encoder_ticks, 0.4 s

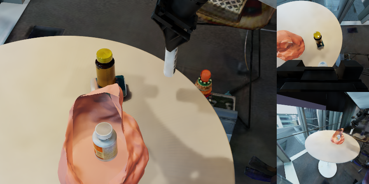R joints -27 122 118 -59 -20 -34, 449 -196 187, 54 10 -84, 19 -98 1, 40. Camera 240 508 818, 26 -62 -74, -92 -39 0
1735,3441,3395,1381,1825,1661,40

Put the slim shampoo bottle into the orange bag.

1831,3388,3394,1355,1830,1692,0
